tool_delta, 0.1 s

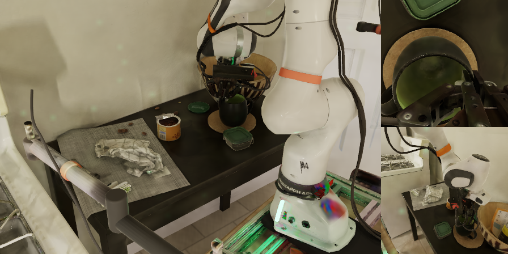R 109 771 1407, -11 99 -1, -99 -11 -2, 8. Camera 871, 0 53 85, 100 0 0

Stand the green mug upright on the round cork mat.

R496507501497499501492
